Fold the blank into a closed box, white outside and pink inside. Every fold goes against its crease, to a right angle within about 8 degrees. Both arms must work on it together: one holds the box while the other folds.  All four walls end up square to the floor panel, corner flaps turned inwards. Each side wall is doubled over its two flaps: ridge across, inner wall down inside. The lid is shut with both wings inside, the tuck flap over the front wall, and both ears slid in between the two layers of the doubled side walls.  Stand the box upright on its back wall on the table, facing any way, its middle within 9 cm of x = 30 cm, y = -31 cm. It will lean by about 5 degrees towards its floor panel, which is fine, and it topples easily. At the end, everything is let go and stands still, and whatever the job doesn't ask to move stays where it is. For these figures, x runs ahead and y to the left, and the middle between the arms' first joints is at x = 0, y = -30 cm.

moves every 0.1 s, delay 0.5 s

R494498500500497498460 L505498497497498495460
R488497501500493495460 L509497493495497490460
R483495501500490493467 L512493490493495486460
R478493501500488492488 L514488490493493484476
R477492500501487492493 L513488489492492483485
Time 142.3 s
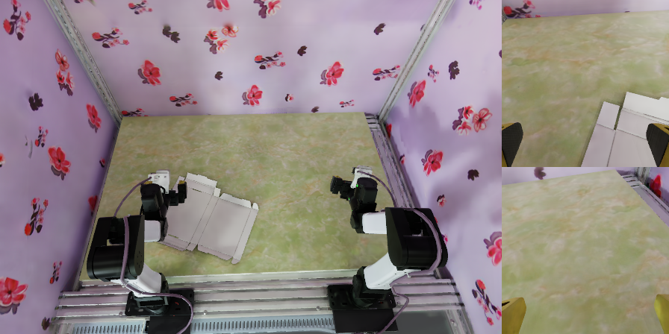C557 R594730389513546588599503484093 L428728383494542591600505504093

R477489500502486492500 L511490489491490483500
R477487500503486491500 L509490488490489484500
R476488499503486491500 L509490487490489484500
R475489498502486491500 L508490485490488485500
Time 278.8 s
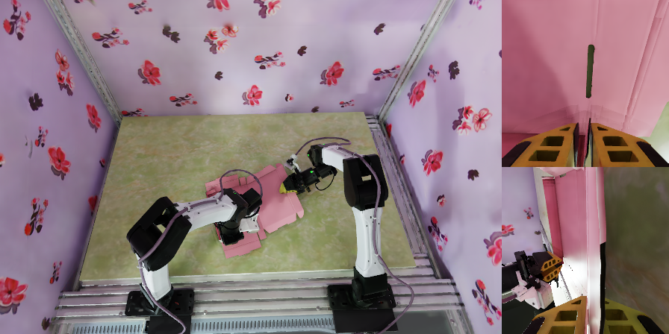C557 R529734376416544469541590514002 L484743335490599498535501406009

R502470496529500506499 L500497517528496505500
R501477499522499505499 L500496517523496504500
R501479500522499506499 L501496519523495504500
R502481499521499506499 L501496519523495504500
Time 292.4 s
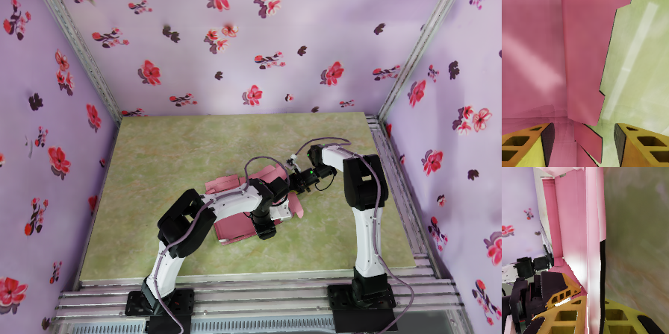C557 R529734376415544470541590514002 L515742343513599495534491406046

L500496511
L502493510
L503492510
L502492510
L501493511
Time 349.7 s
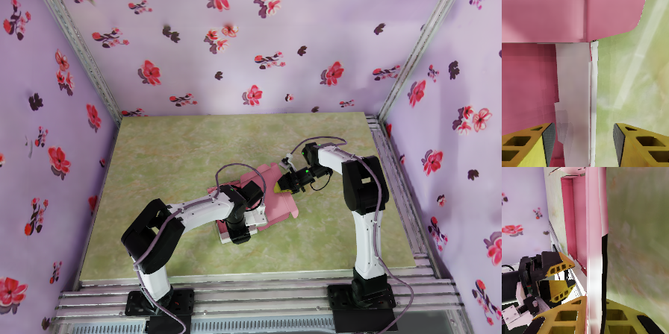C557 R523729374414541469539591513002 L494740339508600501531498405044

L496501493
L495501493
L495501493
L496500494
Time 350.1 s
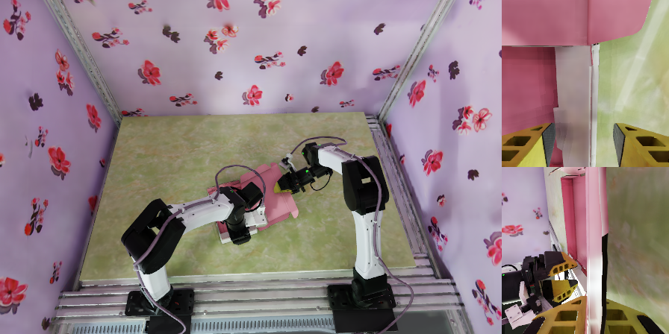C557 R523729374414541469539591513002 L494741339509600502531499405044

L497497498
L499496501
L499497502
L499499501
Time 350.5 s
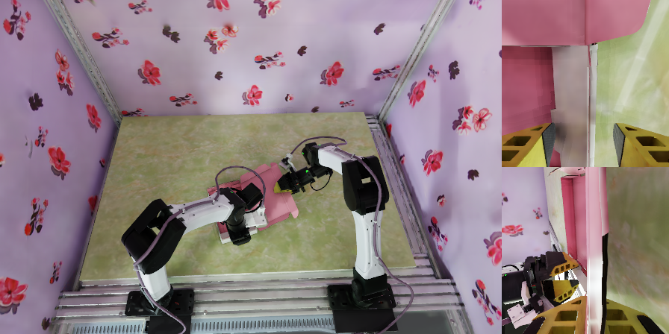C557 R523729374414541469539591513002 L494742338509600501532499405044

hold
hold
hold
L500504498
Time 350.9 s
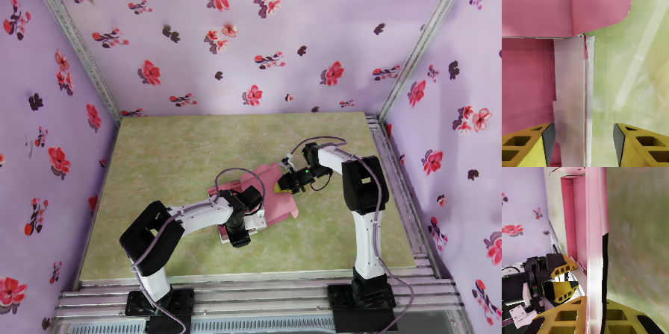C557 R523729374414541469539591513002 L494741337509600502533499405044

L500506496
L501508496
L502506498
L504505497
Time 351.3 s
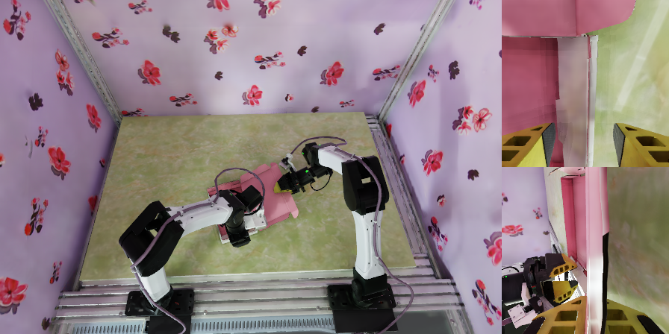C557 R523729374414541469539591513002 L493741337509600503533500406044

L504506496
L504506494
L503504497
L502503500
L501502501
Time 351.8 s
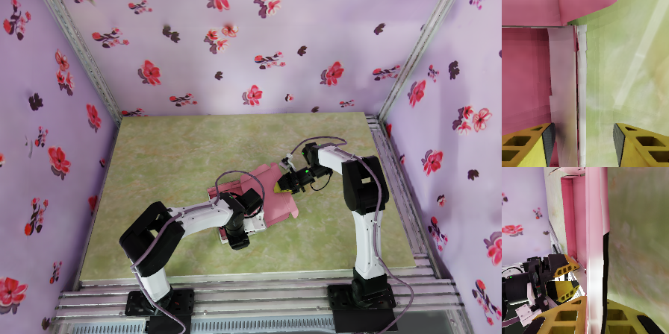C557 R523729374414541469539591513002 L493743336508600502532500405044

L501502501
hold
hold
hold
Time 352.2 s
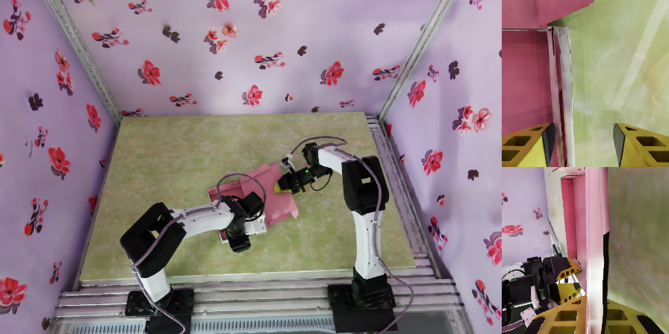C557 R523729374414541469539591513002 L494744334508600502532500405044

hold
hold
hold
L499501502499500500492
L499501503499500500492
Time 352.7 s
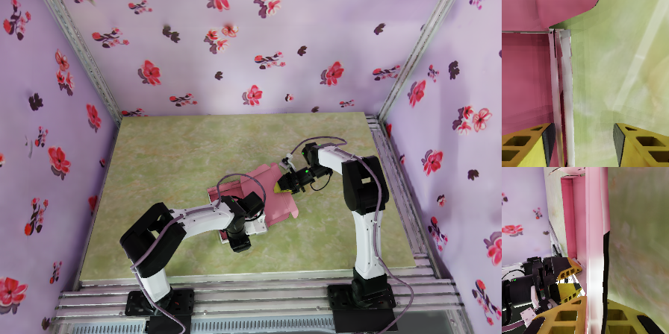C557 R523729374414541469539591513002 L494744334508600503532500405044

L498501505499500500487
L499501505499501500491
L498501507499501500487
L498501508499501500491
L499501509499501500488
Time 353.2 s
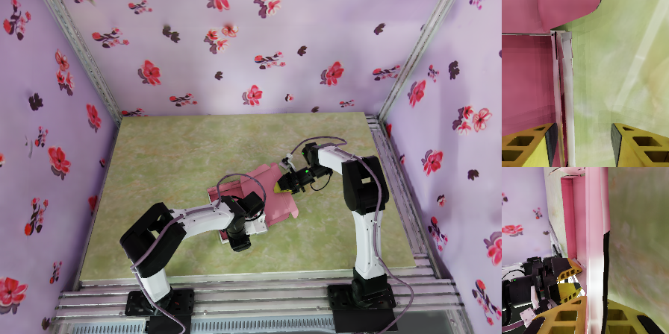C557 R523729374414541469539591513002 L494744334509600503532500405037

L500501508499502500493
L500501508499502501492
L501501507499502500495
L501500506
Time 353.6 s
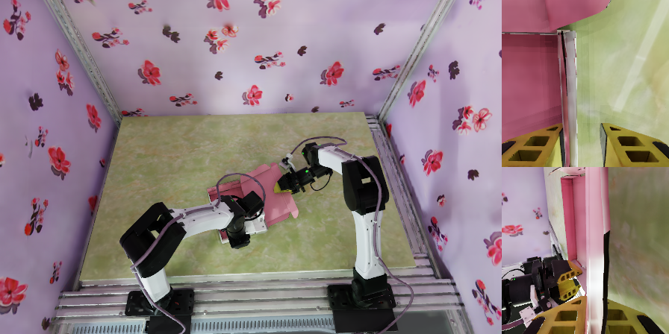C557 R523729374414541469539591513002 L494744336509600504533501406020

L502500505
L502500505
L502500505
L502500504
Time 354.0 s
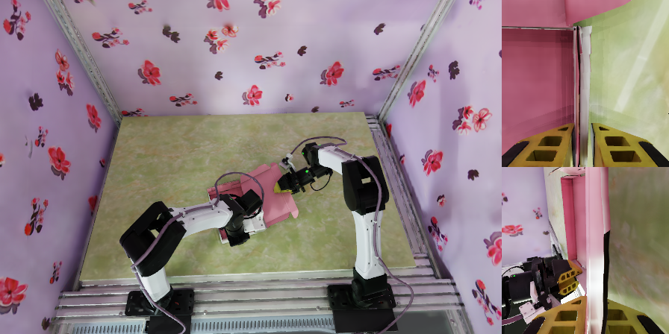C557 R523729374414541469539591513002 L493744337508600504534501406008

L503500504
L502499503
L502499503
L502499503
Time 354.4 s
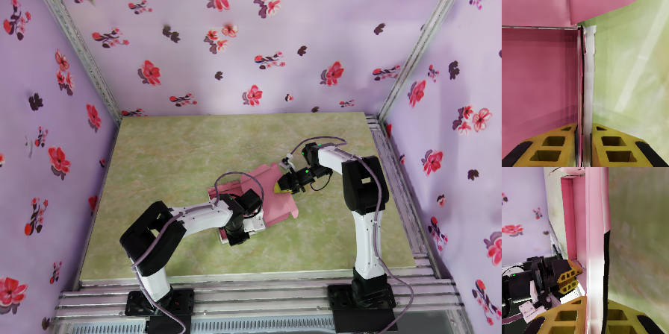C557 R523729374414541469539591513002 L493744337508600504533501406008

L502499503
L502499503
L501499502
L501499502
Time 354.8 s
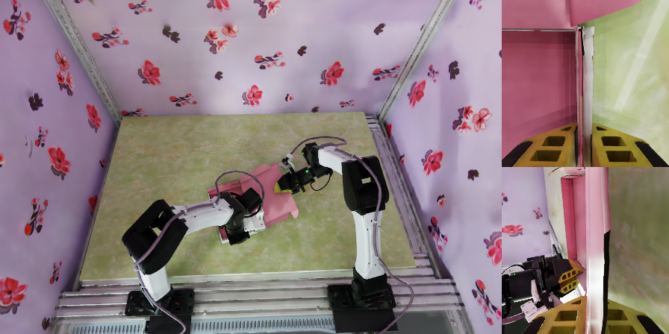C557 R523729374414541469539591513002 L493745337508600502532499405008

L501499502
L501499502
L501499502
L501499502
L501499501
L501499501
L502499501
L502499501
L502499501
L502499501
L502499501
hold
L501499501
hold
L501499501500500500518
L501499501500500500518
L499501498500500501510
L493504493498500503500
L491505491497500504500
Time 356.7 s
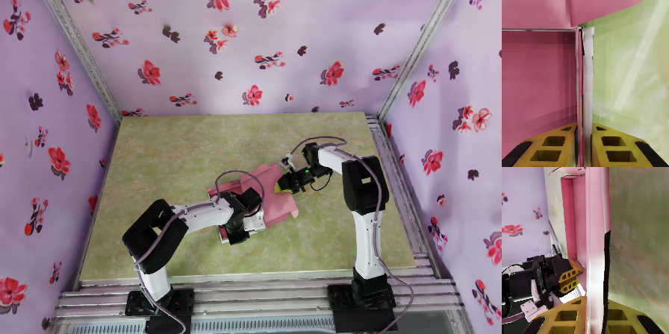C557 R523729374414541469539591513002 L493745337508600502532499405008

L491505491497500504500
L492505491497500503500
L492505491497500503500
L492495492497500503509
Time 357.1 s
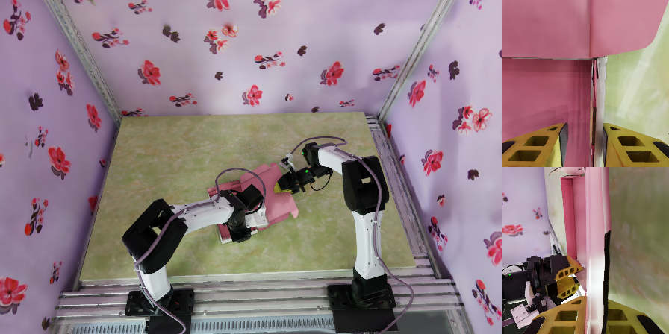C557 R523729374414541469539591513002 L495743340512599505532501405025

L494483494498500502509
L497473498499500501505
L502463502
L506465506503500497500
L505473506503500497500
L503483503502500498500
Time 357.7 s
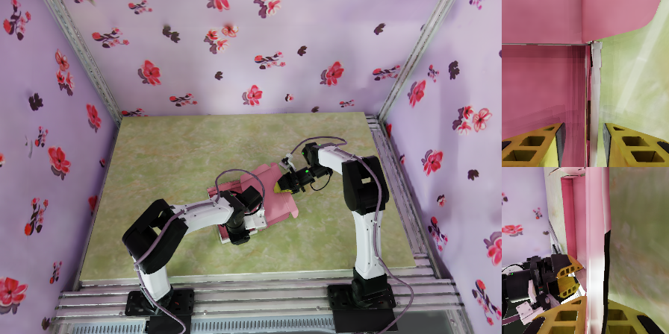C557 R523729374414541469539591513002 L493744337508600502532499405034

L503487503
L505487505503500497500
L506487506503500497500
L506488506503500497500
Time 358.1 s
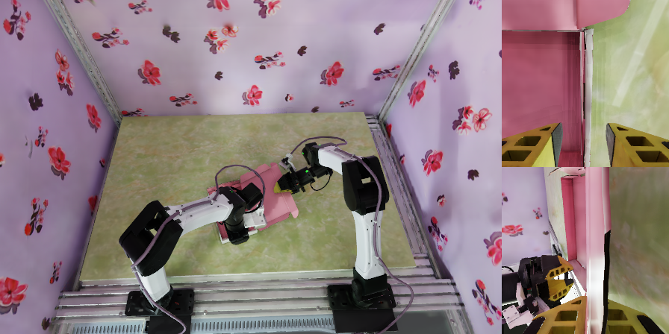C557 R523729374414541469539591513002 L493738337507600501532498405034

L505490505503500497500
L502495502
hold
hold
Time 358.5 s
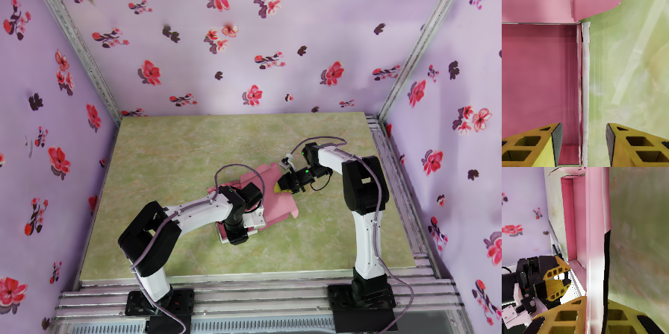C557 R523729374414541469539591513002 L492737337506600500532498405034

hold
hold
hold
hold
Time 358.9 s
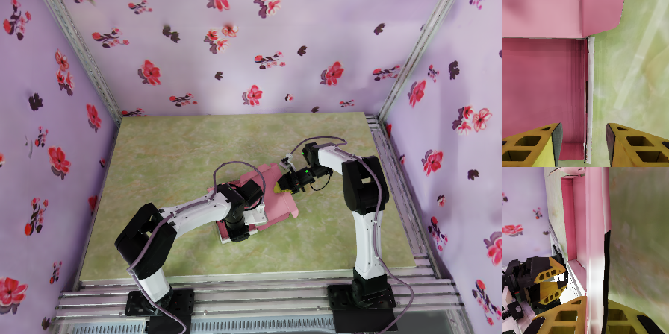C557 R523729374414541469539591513002 L493734338509600503532500405034

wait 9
L497496510500500500532
L494490520500500500532
L492484528500500500517
L493480533
L491486535498502501500
L487495536496503503500
L488501525495503503500
